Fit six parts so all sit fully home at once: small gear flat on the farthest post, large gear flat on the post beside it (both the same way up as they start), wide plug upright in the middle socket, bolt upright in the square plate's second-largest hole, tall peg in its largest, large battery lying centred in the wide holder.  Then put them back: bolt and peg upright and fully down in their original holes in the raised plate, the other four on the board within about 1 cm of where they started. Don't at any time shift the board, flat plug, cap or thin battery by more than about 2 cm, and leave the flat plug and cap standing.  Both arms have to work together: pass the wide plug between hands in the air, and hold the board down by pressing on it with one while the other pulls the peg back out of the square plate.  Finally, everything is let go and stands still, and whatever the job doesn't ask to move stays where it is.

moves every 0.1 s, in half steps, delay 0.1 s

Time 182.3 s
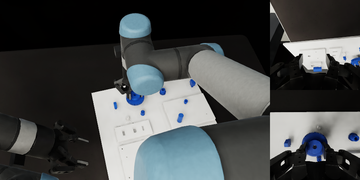C556 R501676364500600499596500527031 L468666310566574507490500600051

R500492502
R500494502
R500496502
hold
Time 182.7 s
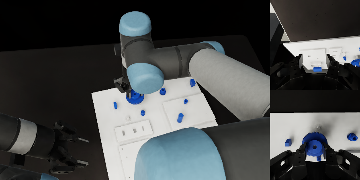C556 R501675365500600499596500527031 L468666310566574507490500600051

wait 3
R540500531
R634502593
R725504641
R676508602
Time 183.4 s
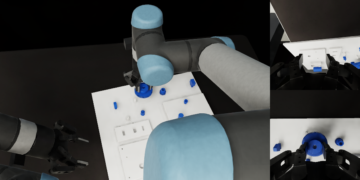C556 R515674374500600500596500527031 L468666310566574507490500600051

R626508563
R547508519
R537506516
R500506498
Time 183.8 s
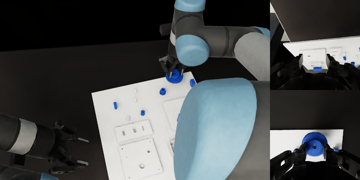C556 R536675386500600500596500527031 L468666310566574507490500600051

R500506498
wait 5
R500506500
R500510500
R500514500
R500516500
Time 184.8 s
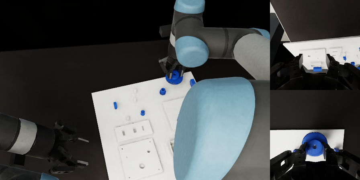C556 R536676386500600499596500527031 L468666310566574507490500600051

R500516500
R500516500
R500510500
R500510500
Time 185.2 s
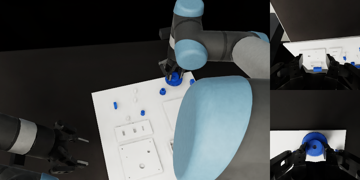C556 R536679386500600499596500527031 L468666310566574507490500600051

R500510500
R500510500
R500510500
R500510500
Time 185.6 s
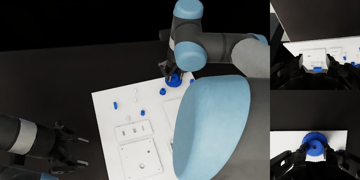C556 R536681386500600499596500527031 L468666310566574507490500600051

R500510500
R500508500
R500506498
R500504498
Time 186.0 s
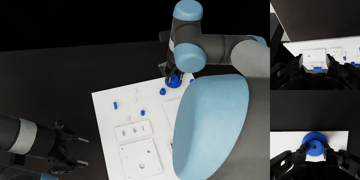C556 R536682386500600499596500527031 L468666310566574507490500600051

hold
R500500502500500500517
R500500502500500500517
R500500500500500500517
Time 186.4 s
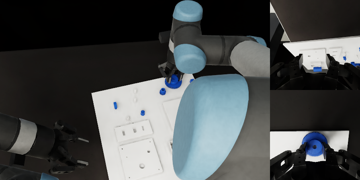C556 R536682386500600499596500527033 L468666310566574507490500600051

R500500500500500500512
hold
hold
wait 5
R500492500500500500515
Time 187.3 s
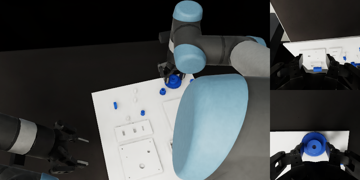C556 R536683386500600499596500527048 L468666310566574507490500600051

R500486500500500500515
R500480500500500500537
R500480502502500500526
R500484502502500500522
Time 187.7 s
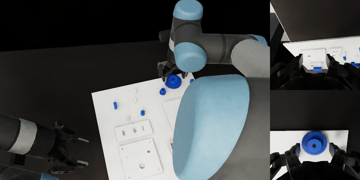C556 R536681386500600499596500527068 L468666310566574507490500600051

R500490502502500500511
R500494500
R500494500
R500494500
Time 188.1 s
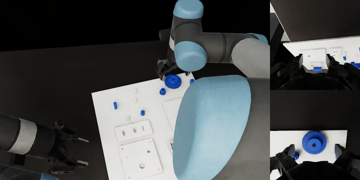C556 R536680386500600499596500527085 L468666310566574507490500600051

hold
hold
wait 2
R559466510
R689392519
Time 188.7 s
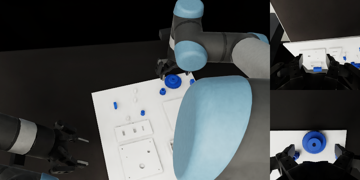C556 R537679386500600500596500527085 L468666310566574507490500600051

R677398518
R733364499
R687390484
R661406485
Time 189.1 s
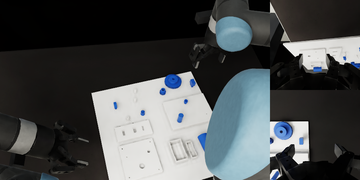C556 R570660388500600499596500527085 L468666310566574507490500600051

R547472493
hold
hold
hold
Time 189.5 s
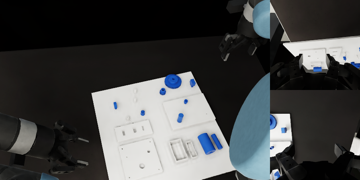C556 R583652386500600500596500527085 L468666310566574507490500600051

hold
hold
hold
hold
